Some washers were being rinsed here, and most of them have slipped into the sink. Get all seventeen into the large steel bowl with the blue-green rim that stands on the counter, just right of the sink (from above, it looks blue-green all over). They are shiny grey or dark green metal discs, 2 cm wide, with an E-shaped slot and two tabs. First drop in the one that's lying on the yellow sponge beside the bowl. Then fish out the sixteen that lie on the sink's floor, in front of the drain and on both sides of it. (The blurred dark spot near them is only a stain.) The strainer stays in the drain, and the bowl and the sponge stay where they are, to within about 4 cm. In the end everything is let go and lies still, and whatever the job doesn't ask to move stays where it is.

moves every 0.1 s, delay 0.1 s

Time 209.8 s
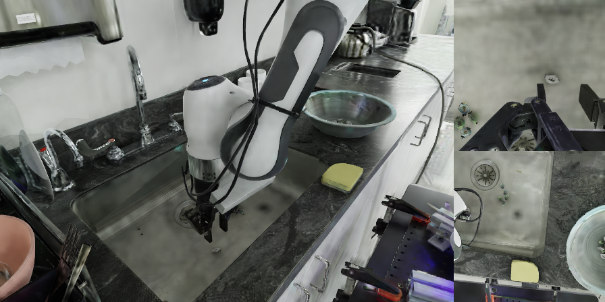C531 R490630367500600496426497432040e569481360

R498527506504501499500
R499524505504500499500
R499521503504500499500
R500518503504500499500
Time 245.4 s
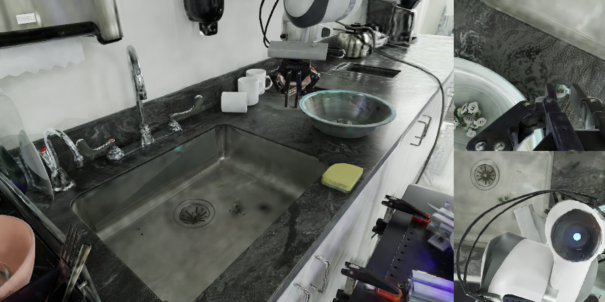C531 R544583445498600501405498531020e609460362

R548488514
R548491514
R548495514
R548499514
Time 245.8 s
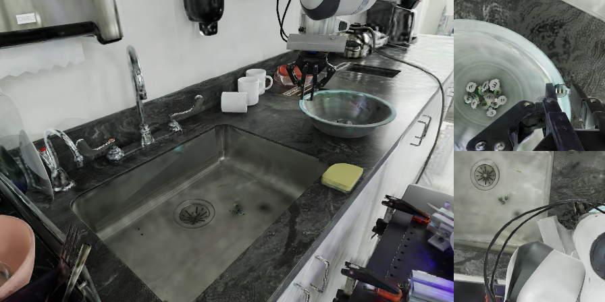C531 R557582451498600501405498532020e613460362

R546504513
R544509513499501498490
R539516513
R535524514
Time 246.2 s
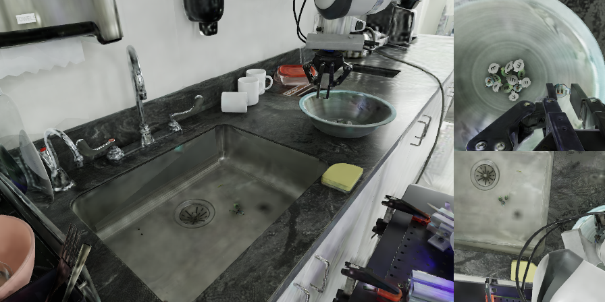C531 R570583457499600500405499533020e615460363

R524520510
R518524508
R512525507
R510525506
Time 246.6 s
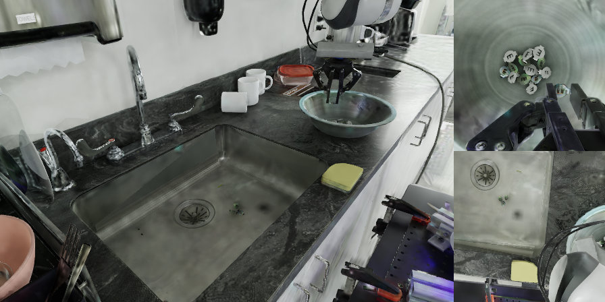C531 R578590460501600500405501532020e613461367

R508519504
R506517503
R504514502
R503513502
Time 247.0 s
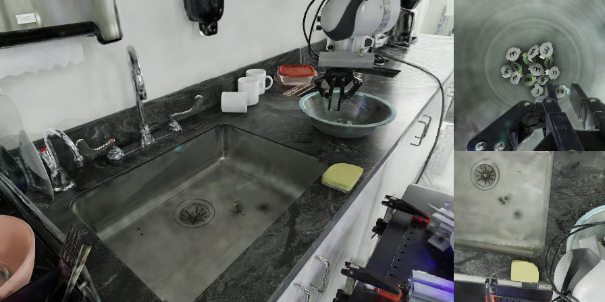C531 R580595461501600500405501532020e611462370

R503512501
R503511501
R502511501
R502510501500502501490
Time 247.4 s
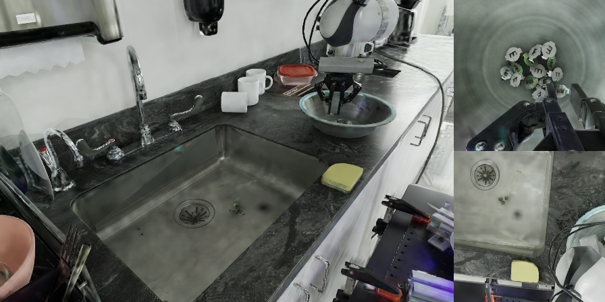C531 R581599462501600500405501532020e609463372

R502510501
R502507500
R501504500
hold
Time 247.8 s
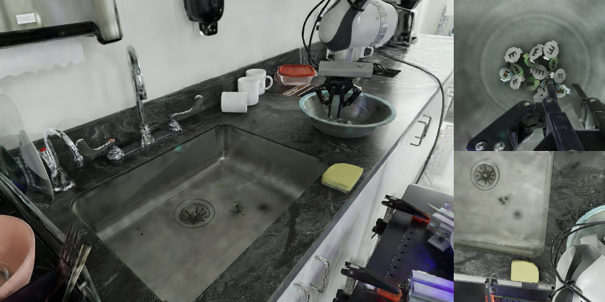C531 R581602462501600500406501533020e608464373

hold
hold
hold
R500495499500501501520
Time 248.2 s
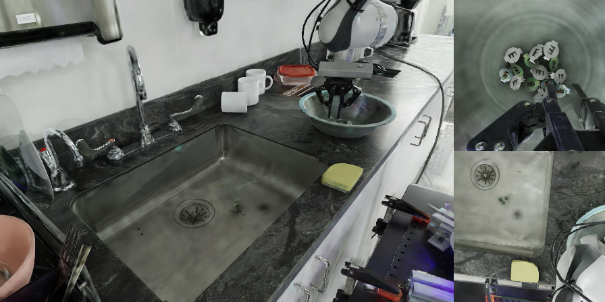C531 R581602462501600500406501533020e608464374

R500490499500500501520
R491468493500500501520
R482446487500501501512
R468433475
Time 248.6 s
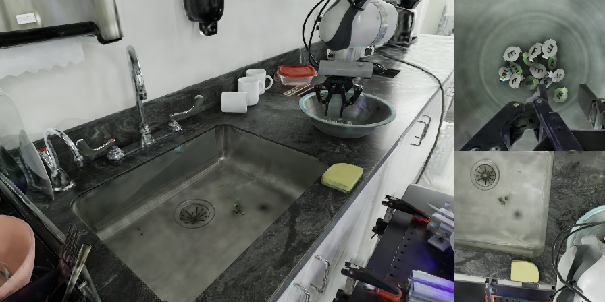C531 R580600462500600501406500533038e609464372

R457428465
R467446468
R470464469499502498500
R475478471499503497500
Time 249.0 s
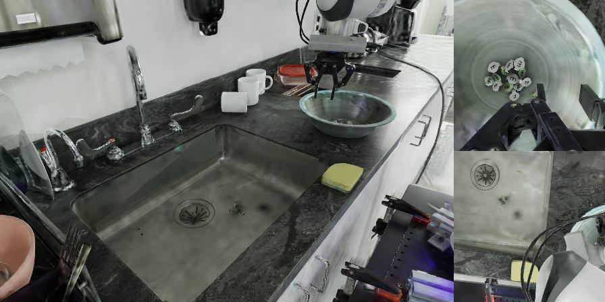C531 R568582456497600501406497533040e615460363

R473489469499503496500
R469494467499503496500
R467498465500503496500
R467501465500503496500
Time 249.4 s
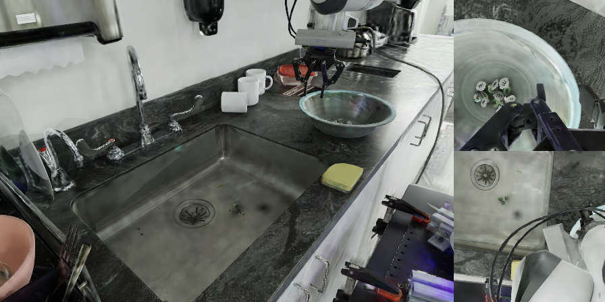C531 R558580449496600500406497534040e616459359

R468505466500503496500
R468508468501503496500
R469513471501503497500
R468517474501503497500
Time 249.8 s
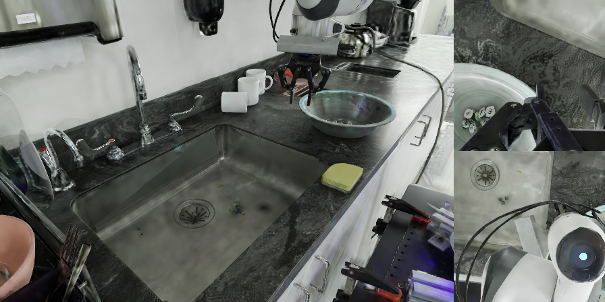C531 R547581439498600499406498534040e613459358

R467522476501503497500
R466525477501503497500
R466528477501503498500
R465528478501504498500
